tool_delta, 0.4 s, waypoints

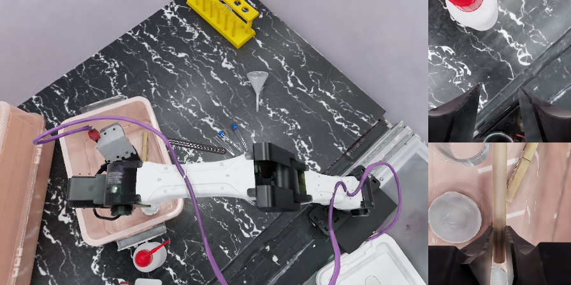R -180 712 145, -19 82 55, 90 -8 43, 14. L -115 642 -144, 3 82 57, 100 0 -6, 48. Camera 776, 0 95 30, 100 -1 0

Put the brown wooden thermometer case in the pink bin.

R488511518492502496487 L500499500500498500501
